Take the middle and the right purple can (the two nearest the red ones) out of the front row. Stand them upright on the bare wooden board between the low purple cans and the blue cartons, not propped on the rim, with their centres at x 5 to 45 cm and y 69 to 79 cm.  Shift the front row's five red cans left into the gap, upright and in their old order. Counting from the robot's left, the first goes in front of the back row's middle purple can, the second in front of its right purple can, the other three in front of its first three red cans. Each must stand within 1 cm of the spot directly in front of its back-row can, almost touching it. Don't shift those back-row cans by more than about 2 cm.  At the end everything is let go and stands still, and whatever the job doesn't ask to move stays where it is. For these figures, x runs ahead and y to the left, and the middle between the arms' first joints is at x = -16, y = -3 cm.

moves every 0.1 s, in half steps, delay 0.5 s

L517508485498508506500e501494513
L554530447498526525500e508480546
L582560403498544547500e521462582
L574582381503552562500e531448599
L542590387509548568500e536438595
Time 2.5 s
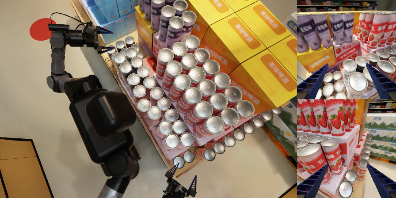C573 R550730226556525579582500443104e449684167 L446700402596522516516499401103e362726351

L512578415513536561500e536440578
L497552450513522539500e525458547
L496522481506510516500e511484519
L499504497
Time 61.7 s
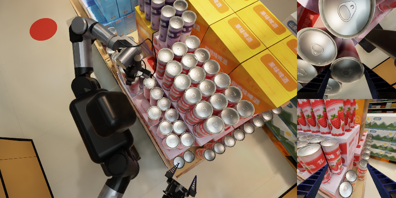C573 R550730226556525579582500443104e449684167 L472737356501600500473500404089e420664390

L500478500
L503470499
L503468499
L503468499
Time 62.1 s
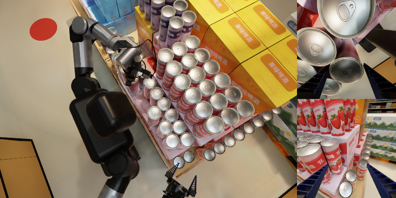C573 R550730226556525579582500443104e449684167 L472737356500600500473501404090e421664390

L503470499
L502470501
L502468501
L503480499
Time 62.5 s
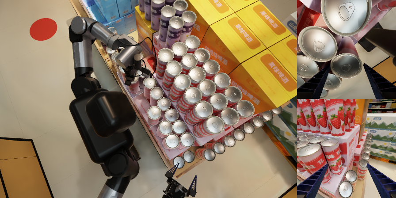C573 R550730226556525579582500443104e449684167 L471733356500600501473500404090e421663390

L503494499
hold
hold
L507498493e507498500
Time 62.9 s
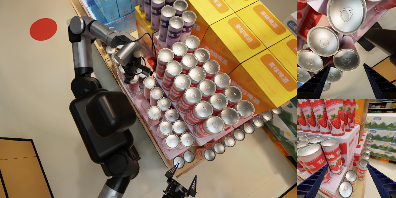C573 R550730226556525579582500443104e449684167 L471727356500600501473500404090e420661389

L529496478499500497500e529496495
L554494456500500493500e554492490
L575492436500502488500e577490481
L584490414499504487500e594488468
L586492393498504489500e603488455
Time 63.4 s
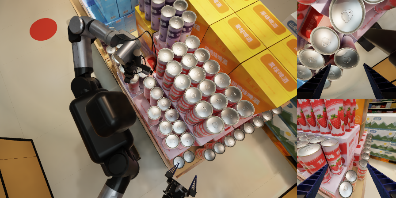C573 R550730226556525579582500443104e449684167 L472726356500600501473501404090e423661388

L580494380496504488500e605488444
L567498374495504490500e596490436
L550500378495504492500e585492431
L537504391496502495500e570494436
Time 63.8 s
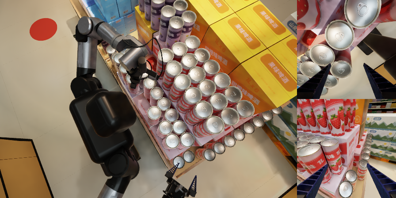C573 R550730226556525579582500443104e449684167 L486725344506600500473502404090e436659384

L525504414496502495500e551496447
L513502447e529498466
L505500477e511500486
L502498494
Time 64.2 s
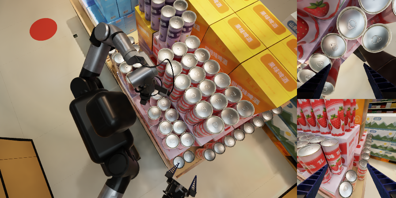C573 R550730226556525579582500443104e449684167 L499725319513599497471501404090e455657373

hold
hold
hold
L507502490501490503500
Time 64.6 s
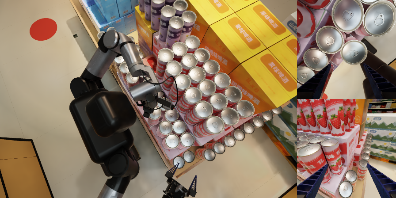C573 R550730226556525579582500443104e449684167 L502726307515599496470500405090e463657365

L511504483500482507500
L513508480502480508500e535522472
L515506481502478508500e536526473
L511508476499478509500
L513508480500478507500
L508516488501486506500
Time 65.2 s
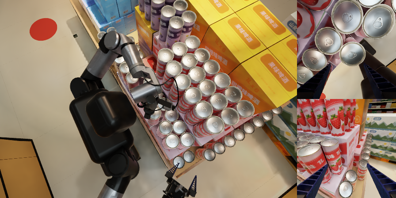C573 R550730226556525579582500443104e449684167 L504726305513599496476500403090e466657362

L505522496501494503500e515524495
L503516499e512524500
L498516499
L499516497
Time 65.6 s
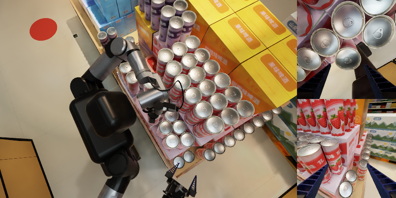C573 R550730226556525579582500443104e449684167 L506727300508600499492499400090e471661357

L498520499
L500520500
L499518502
L497516501
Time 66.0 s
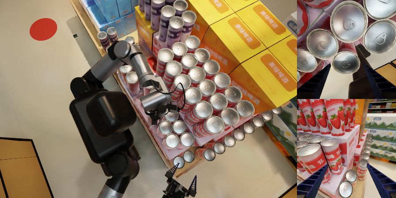C573 R550730226556525579582500443104e449684167 L507730300507600499494500400090e473663356

L500514500
L500510500
L500510500e506516502
L500512500e505516503
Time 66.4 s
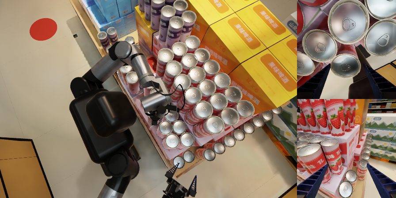C573 R550730226556525579582500443104e449684167 L507733300507600499494500400090e474665356

L497512498
L498510499
L499512502
L499512502
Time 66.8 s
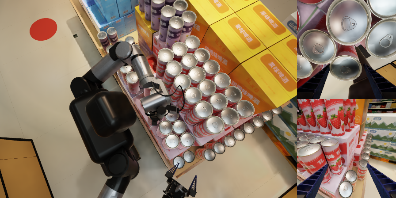C573 R550730226556525579582500443104e449684167 L508735300507600500495500400090e474666356

L497508501
L498506499500500500476
L500504500500500500476
L499504502500500500485
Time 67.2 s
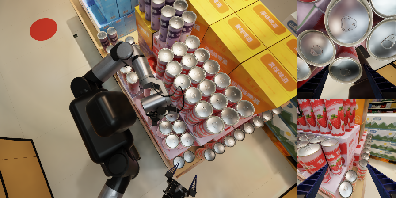C573 R550730226556525579582500443104e449684167 L508737300507600499494500400090e475668356

L497502501500500500489
L498502499502500501489
L500504500501500503489
L499494502
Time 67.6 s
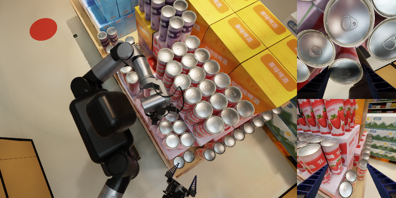C573 R550730226556525579582500443104e449684167 L508738300507600499494500400077e475668356

L497484501
L497486501
L504488498
L507490497
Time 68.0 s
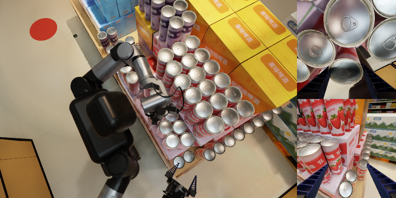C573 R550730226556525579582500443104e449684167 L508738300507600499494500400077e475668356

L507490497
L504492498
L504492498
L503494499
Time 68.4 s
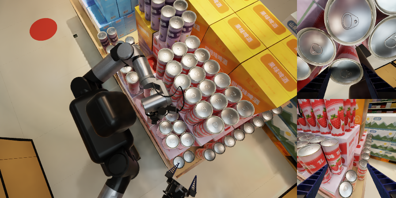C573 R550730226556525579582500443104e449684167 L507737300505600500494500400077e475668356

L503496499
hold
hold
hold
